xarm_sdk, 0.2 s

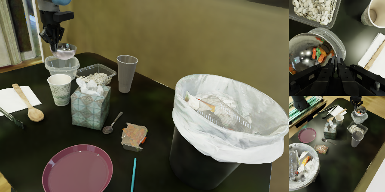R 521 295 184, 2 1 -100, -93 -37 -3, 3. Camera 128 -482 507, 70 46 -54, 63 -77 15
arm.set_servo_cartesian([520.9, 294.8, 183.8, -178.5, 0.1, -68.5])
arm.set_gripper_position(31)

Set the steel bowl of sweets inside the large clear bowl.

arm.set_servo_cartesian([519.6, 318.9, 182.6, -178.4, 0.1, -67.3])
arm.set_gripper_position(0)
